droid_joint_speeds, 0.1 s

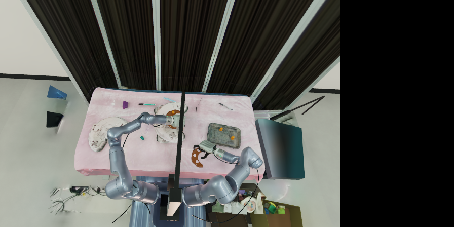R joints 41 -80 -14 -65 -110 64 31, 318 -192 57, -40 56 -72, 69 71 17, 64, tips -24 82 131, -37 138 141, -40 79 98, -50 82 79, -68 78 74. L joints -72 -86 -50 -67 63 -29 82, 482 -15 195, 37 25 -89, 1 -96 -27, 82, tips -8 74 133, 4 146 142, 15 78 86, 28 81 72, 46 79 68. Camera -146 24 1382, 51 0 -86, 4 -100 3

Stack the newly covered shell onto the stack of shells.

[0.48, 0.07, -0.15, 0.08, -0.23, -0.20, 0.07, 0.34, 0.000, 0.000, 0.000, 0.000, 0.000, 0.000, 0.000, 0.000, 0.000, 0.000, 0.000, 0.000, 0.000, 0.000, 0.000, -0.46, 0.08, 0.65, 0.17, 0.29, 0.56, -1.12, 0.36, 0.000, 0.000, 0.000, 0.000, 0.000, 0.000, 0.000, 0.000, 0.000, 0.000, 0.000, 0.000, 0.000, 0.000, 0.000]
